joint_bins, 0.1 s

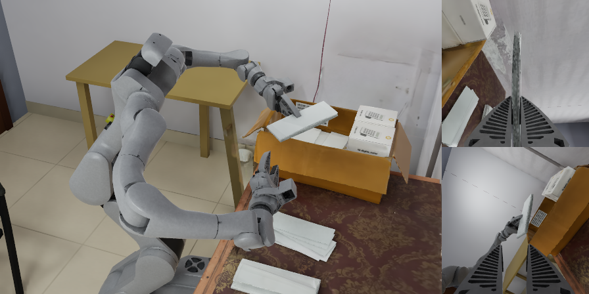R joints 2 -85 -73 -108 108 -38 60, 394 -62 369, 0 100 0, 47 0 -88, 49. L joints 98 61 -45 -105 -141 56 -9, 456 260 352, 64 -76 -15, -3 -21 98, 15. Base. Camera 477 -1348 1301, -15 81 -56, 98 19 0

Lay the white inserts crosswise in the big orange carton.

128 128 128 128 128 128 128 106 139 124 119 122 112 114 148 18 128 128 128
